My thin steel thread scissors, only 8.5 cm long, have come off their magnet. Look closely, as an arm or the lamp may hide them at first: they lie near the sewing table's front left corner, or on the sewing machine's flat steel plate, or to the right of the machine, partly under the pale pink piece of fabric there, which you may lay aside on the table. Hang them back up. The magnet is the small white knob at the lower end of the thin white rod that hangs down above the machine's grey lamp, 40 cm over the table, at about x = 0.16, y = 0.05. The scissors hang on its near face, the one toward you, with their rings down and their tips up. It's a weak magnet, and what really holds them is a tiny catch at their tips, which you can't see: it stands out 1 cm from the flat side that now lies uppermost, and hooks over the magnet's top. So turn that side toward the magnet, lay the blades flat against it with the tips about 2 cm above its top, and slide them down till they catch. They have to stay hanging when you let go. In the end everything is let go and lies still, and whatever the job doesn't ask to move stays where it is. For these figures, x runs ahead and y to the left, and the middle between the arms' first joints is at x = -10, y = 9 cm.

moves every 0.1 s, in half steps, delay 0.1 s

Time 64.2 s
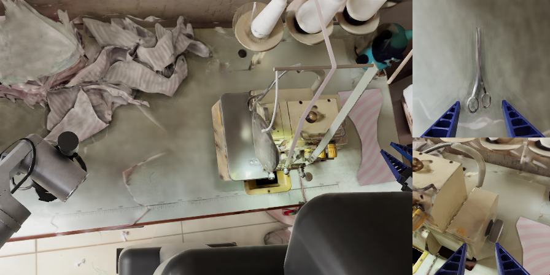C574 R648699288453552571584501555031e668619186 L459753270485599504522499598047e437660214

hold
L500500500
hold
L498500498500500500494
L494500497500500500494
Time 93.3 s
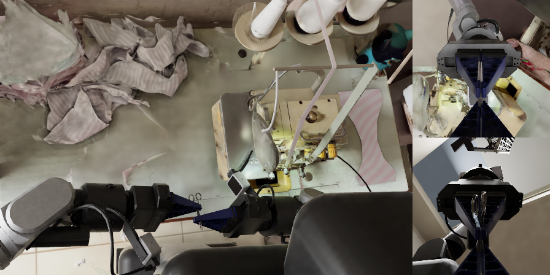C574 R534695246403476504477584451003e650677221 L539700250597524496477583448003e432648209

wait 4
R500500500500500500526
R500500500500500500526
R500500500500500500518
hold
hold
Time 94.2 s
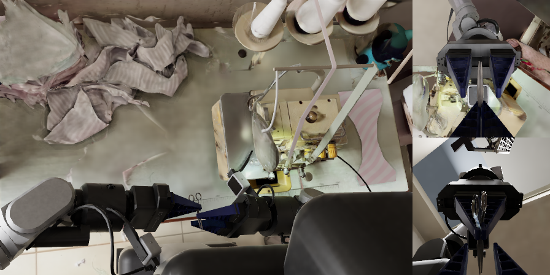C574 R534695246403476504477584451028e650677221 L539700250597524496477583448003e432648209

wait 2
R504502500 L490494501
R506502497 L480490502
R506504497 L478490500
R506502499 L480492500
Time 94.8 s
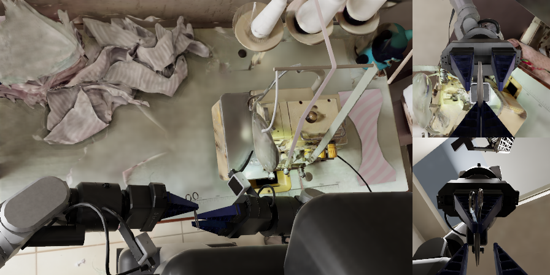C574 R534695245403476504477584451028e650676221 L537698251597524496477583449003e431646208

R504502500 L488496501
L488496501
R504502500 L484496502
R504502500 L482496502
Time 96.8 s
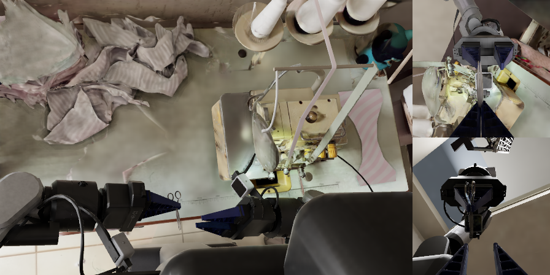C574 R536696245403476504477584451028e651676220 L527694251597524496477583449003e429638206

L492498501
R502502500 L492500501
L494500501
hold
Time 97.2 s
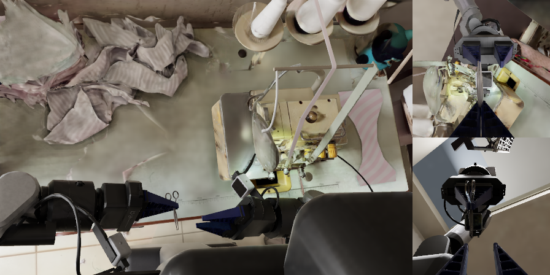C574 R536696245403476504477584451028e651676220 L526693251597524496477583449003e429637206

hold
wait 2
L500500502e500504500
L503500506496498498497e500506502
L505496508492498499497e502508502
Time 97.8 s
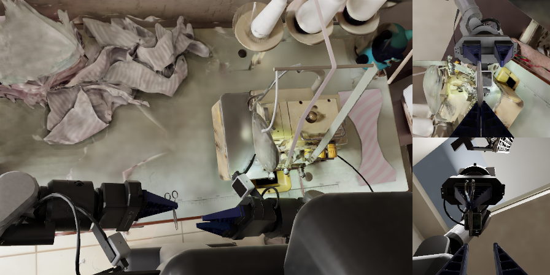C574 R537696245403476504477584451028e651676220 L526693251597524496478582447003e429637206

L509492511490496499497e502510502
L514490515488494497497e502512502
L518486518486494498497e502516504
L520484520484494498497e505518506
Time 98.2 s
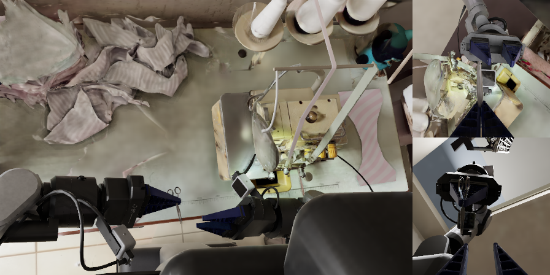C574 R537696245403476504477584451028e651676220 L528692254597523497480577439003e429639206

L521480522481492496497e505520506
L523478524477492494497e505520508
L525476525477492494497e505522509
L525474527475492495497e507524509
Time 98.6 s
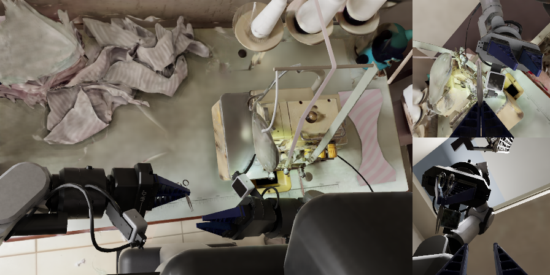C574 R537696245403476504477584451028e651676220 L533688259598520500487564424003e430644208

L527470527475490493497e507524509
L527468527475490493497e507522511
L527466525473492493497e508524513
L527462527473492491497e510524513
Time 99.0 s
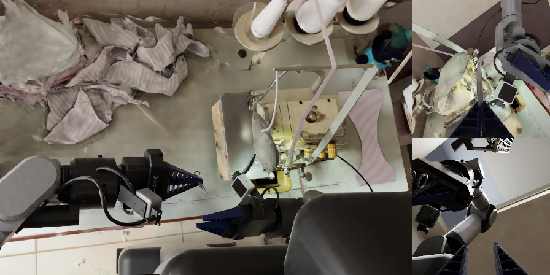C574 R537696245403476504477584451028e651676220 L537683264599516503495549413003e431648209

L527460527473492491497e510524513
L527462525475492491497e510522513
L527460523475492491497e510520513
L524460519475494491497e510520513
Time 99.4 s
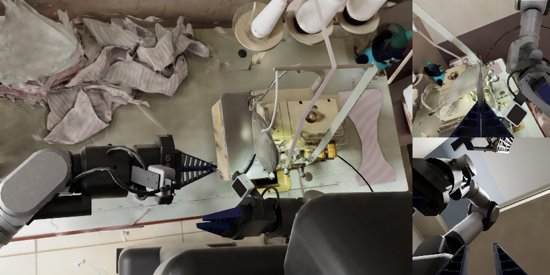C574 R537696245403476504477584451028e651676220 L543675269599511507503529404004e433653212

L522458518477494491497e510520515
L522462518479494490497e510518513
L520464514481496490497e510516515
L517466512481498490497e510516513
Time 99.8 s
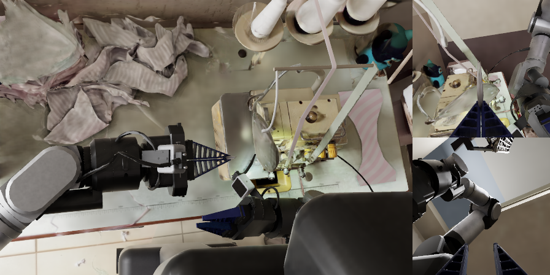C574 R537696245403476504477584451028e651676220 L547667273599505510510508401004e435657215

L515468510483498492497e508514513
L513472509487498493497e507510509
L511478507491498495497e505508508
L509484505494498497497e505506506
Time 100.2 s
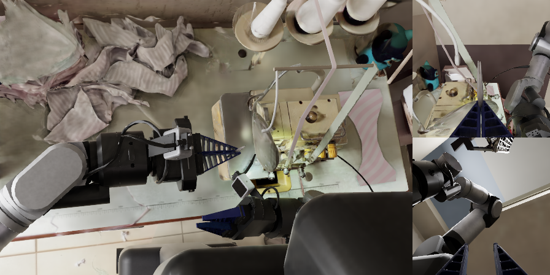C574 R537696245403476504477584451028e651676220 L550662275599501511511496401004e437659217

L506488501e502504504
L502492500e502502502
L502496500
hold
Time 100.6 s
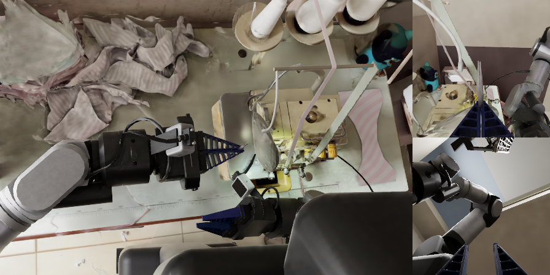C574 R537696245403476504477584451028e651676220 L550660276599501512512495401004e437660218

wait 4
L517500508
L532500515
L532500515
L521500510
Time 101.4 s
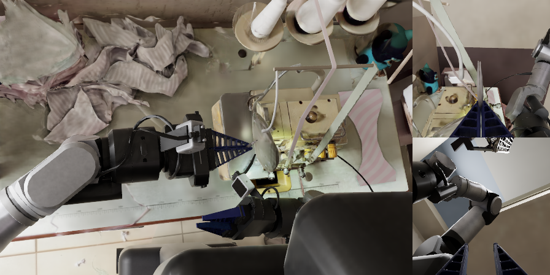C574 R537696245403476504477584451028e651676220 L556660277599500512512495401004e438661222

L515500510
L513502513
L511502511
L511502511
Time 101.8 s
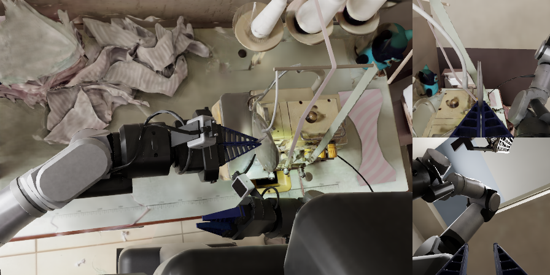C574 R537696245403476504477584451028e651676220 L559660279599500511511495401004e440661227

L511502511
L505502508
L501502508
L499502512
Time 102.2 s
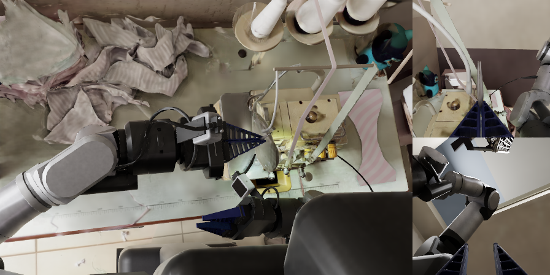C574 R537696245403476504477584451028e651676220 L560660281599500512512495401004e440662229

L499502508
hold
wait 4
L498504502
L498508502
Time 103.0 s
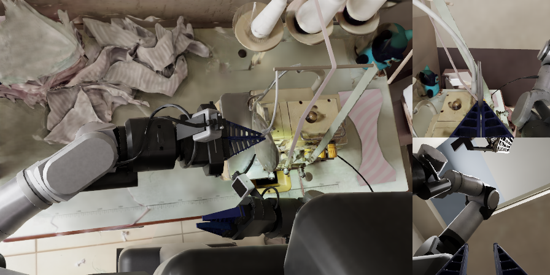C574 R537696245403476504477584451028e651676220 L560660281599500511511495401004e441662229

L498510502
L498510502
L498512502
L500512502
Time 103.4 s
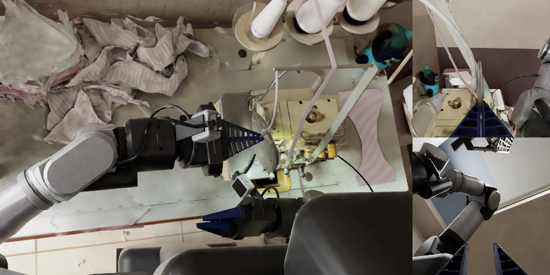C574 R537696245403476504477584451028e651676220 L560662281599500511511495401003e441663229

L500510502
L498510502
L498508502
L498504500
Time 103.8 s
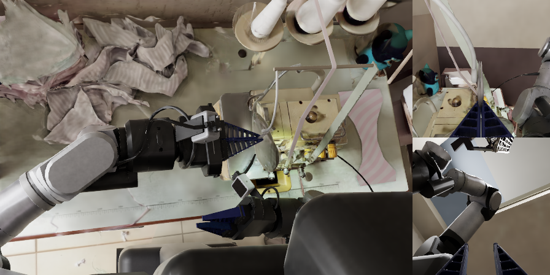C574 R537696245403476504477584451028e651676220 L560663281599500511511495401003e442664228

L498504500
L498504502
L498504502
L498504502
L498504500
L498504500
L498504502498500500522
L498504502498500500522
L500500498500500500515
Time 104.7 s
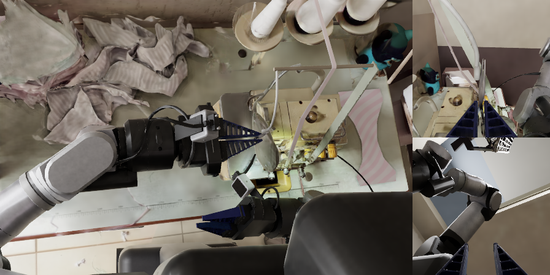C574 R537696245403476504477584451028e651676220 L560664282599500512512494401016e442664228

L502498496
L502498498
hold
hold
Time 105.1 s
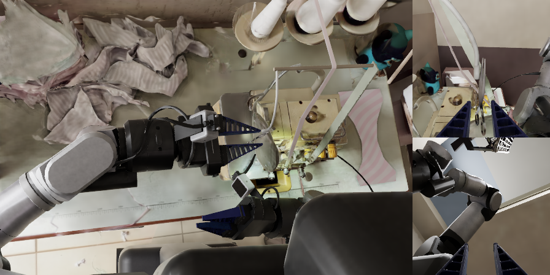C574 R537696245403476504477584451028e651676220 L560664282599500512512494401024e442664227

L492500497
L481500496
L465500496
L455500497
L451488497
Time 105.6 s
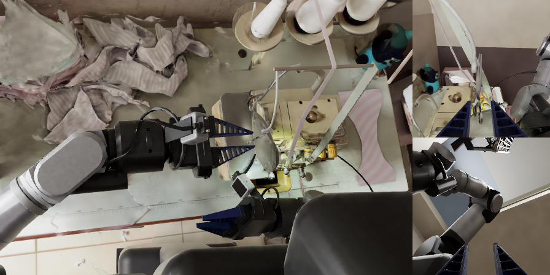C574 R537696245403476504477584451028e651676220 L554664280599500511511494401024e440663223

L450476500
L451468497
L453468495
L473482497
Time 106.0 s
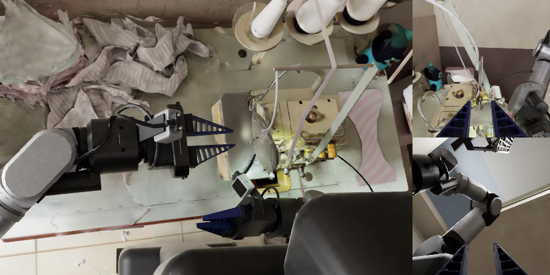C574 R537696245403476504477584451028e651676220 L543658280599500511511494401024e437659218

L492496501
hold
hold
hold
